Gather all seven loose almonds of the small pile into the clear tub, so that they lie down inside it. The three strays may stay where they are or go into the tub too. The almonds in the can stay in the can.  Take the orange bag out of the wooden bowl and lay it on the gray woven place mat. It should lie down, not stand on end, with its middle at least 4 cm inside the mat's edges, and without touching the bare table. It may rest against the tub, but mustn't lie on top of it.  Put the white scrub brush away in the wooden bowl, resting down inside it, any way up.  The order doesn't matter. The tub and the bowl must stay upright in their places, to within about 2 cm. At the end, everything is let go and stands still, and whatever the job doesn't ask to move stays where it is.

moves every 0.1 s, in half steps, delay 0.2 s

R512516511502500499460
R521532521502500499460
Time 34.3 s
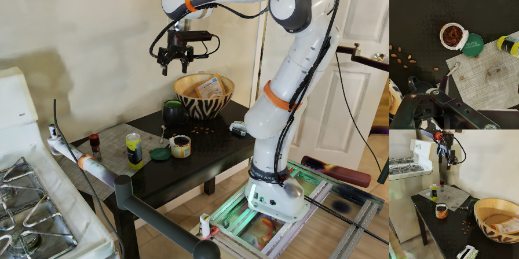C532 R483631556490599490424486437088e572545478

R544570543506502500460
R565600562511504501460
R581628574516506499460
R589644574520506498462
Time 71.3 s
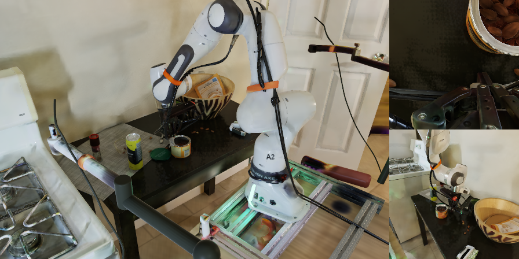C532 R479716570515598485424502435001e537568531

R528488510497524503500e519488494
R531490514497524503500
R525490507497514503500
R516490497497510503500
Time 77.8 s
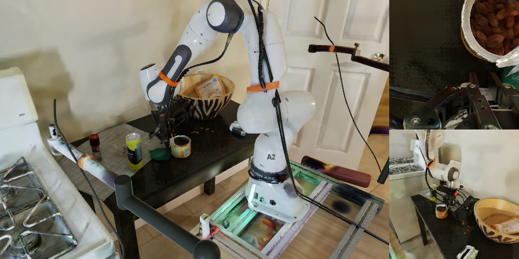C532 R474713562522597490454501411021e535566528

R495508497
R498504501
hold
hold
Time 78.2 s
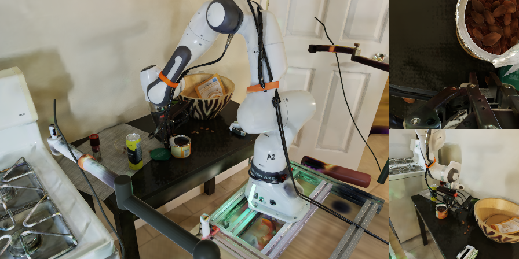C532 R474714562520597489453499412021e535567528

hold
hold
R500498500502500499522
R500498500502500499522
R500498500502500499520
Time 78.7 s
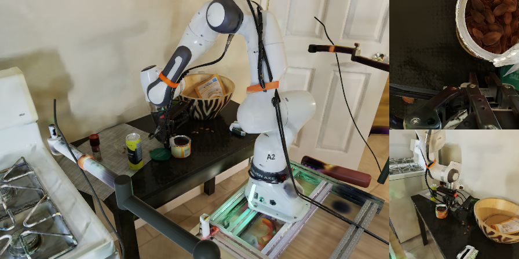C532 R473714562520597489453499412024e535567528

R502498499502500499510
hold
hold
hold
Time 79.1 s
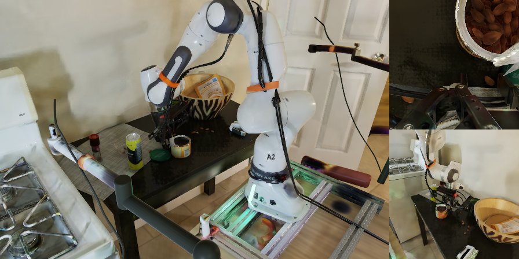C532 R473714562520597489453499412044e535567528

hold
R501496502
R501496502
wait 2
R502502499
R502506501
R502508501
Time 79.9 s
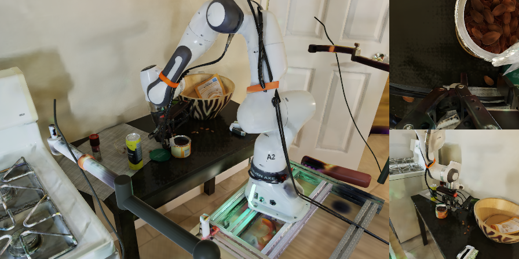C532 R473714562520597489454500411044e535566528

R503510503
R501512504
R502514506
R500512506
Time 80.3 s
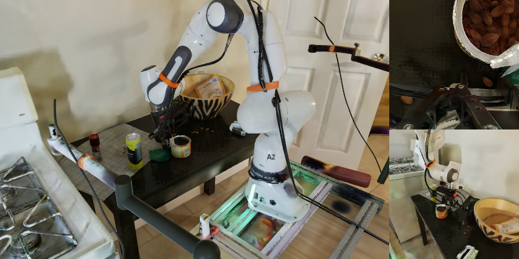C532 R474714561520597489453500411044e535566528

R500512506
R500512506
R500512506
R500512506
R497510505
R497510503
R496508501
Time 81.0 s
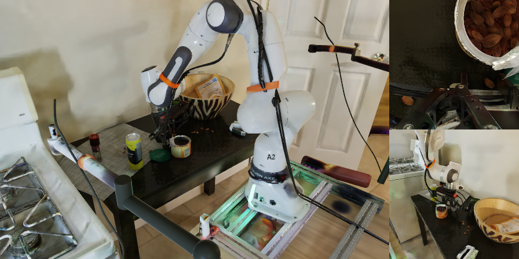C532 R474715561520597490453500412044e535567528

R497504503
R497502503
R495498506
R495498506
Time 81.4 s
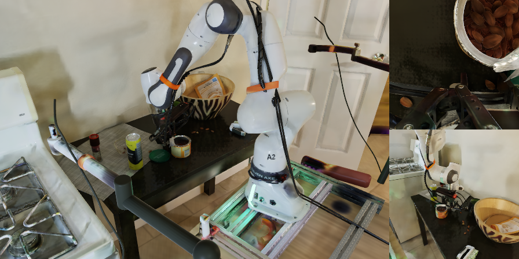C532 R474716561520597490453500412044e534567529

R497498503
hold
hold
hold
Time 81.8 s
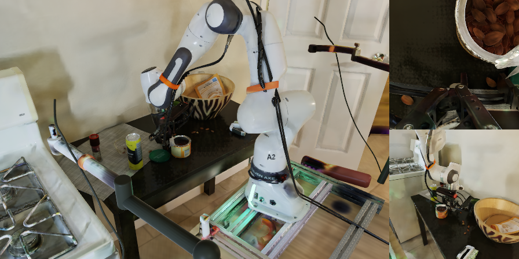C532 R474716562520598490453500412044e534567529

hold
R502498499500498500460
R500498500500498500460
R500498500500498500460
R502500499499500498470
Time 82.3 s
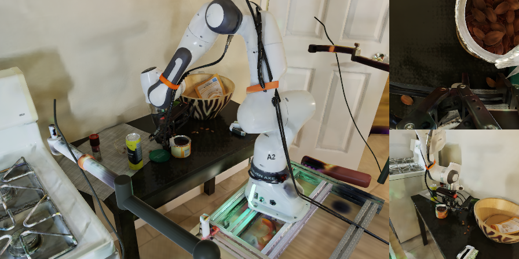C532 R473716562520598490453500412031e534567529

R504500499499500498479
R506500500499500498490
R506500500499500498491
R506500500499500498491
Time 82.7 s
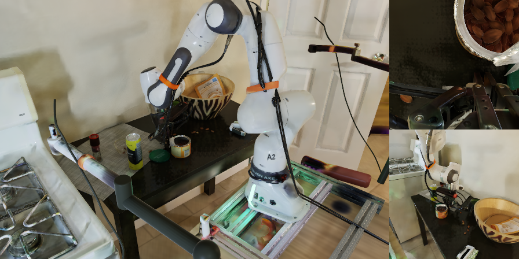C532 R473716562520598490454500411010e534567529

R506500500499500498491
R504500499
hold
hold
hold
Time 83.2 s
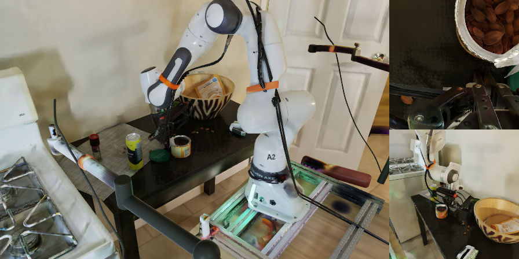C532 R474716562520597490454500411010e534567529

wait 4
R496486501
R495470504
R474438504
R455408503
R414390492503500511491
R384386481506500519491
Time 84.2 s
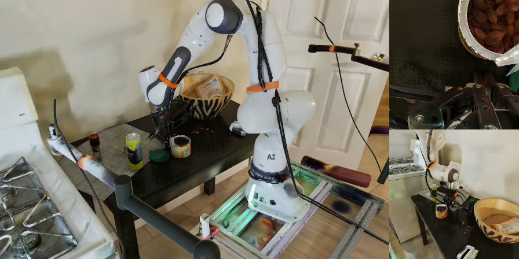C532 R472712563522597491454502411009e534566527

R358406465507500525491
R349428456511502528491
R341462450511502528491
R334488449509504529491
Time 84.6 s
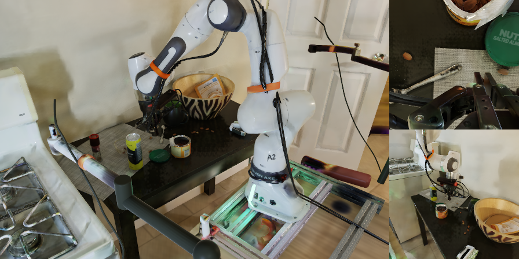C532 R455698561513599496455502411009e533564523

R356526460505504524491
R377558472503504516491
R416574490501502510491
R444576502500502508491
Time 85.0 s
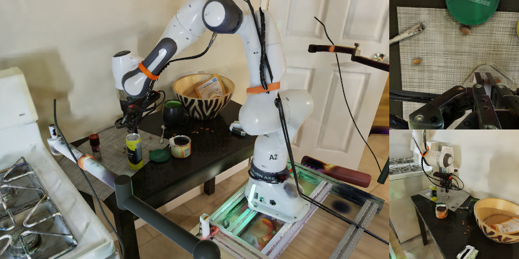C532 R436698553504600500455502411009e527566522

R463558509500502508491
R472540511500504508491
R475516507500502508491
R474502504502502508491e488506493
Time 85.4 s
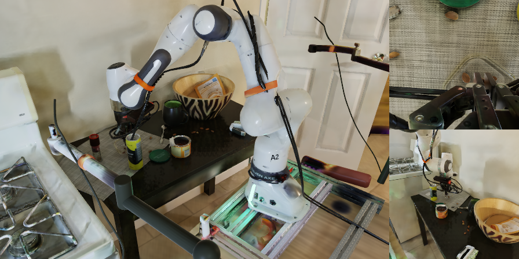C532 R432709553503600499455501411009e522573525

R475496501502502508491e491500490
R475494499502502508492
R479492498500502506493
R479492498500502506493
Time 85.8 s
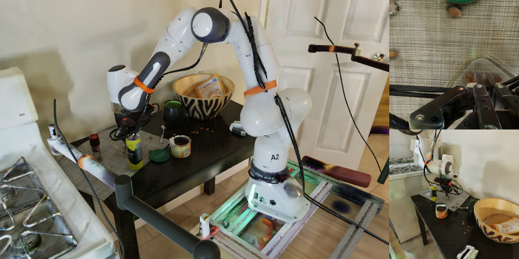C532 R431710554503600500455502411008e521574526

R483492499500502506493
R489496497
R494498495
R501498496
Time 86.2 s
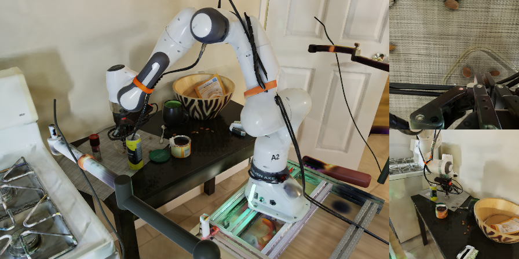C532 R429709554500600501454501411008e520574525

R503498497
R504498499
R504498499
R504498499
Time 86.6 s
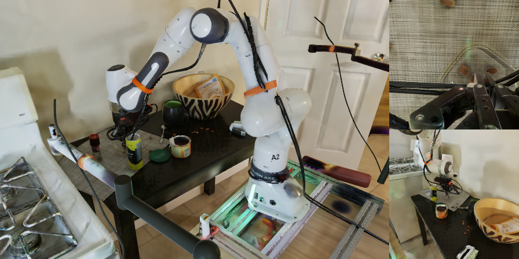C532 R428709553500600500454500411008e520574525

R504498499
R504498499
R504498499
R504498499
R504498499
R504498499
R504500499
R504500499
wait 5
R500500500500500500514
R500500500500500500508
